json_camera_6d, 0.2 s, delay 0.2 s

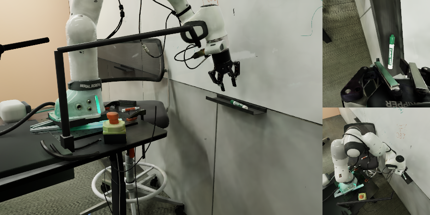R 292 -91 1165, 31 89 33, 92 -37 15, 52. Camera 385, 0 -96 -28
{"arm": {"position": [0.292, -0.091, 1.165], "rotation": [-0.259, -0.257, 0.931, 0.916, -0.370, 0.152], "gripper": 0.052}}

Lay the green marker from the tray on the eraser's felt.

{"arm": {"position": [0.302, -0.085, 1.168], "rotation": [-0.292, -0.264, 0.919, 0.914, -0.362, 0.186], "gripper": 0.052}}
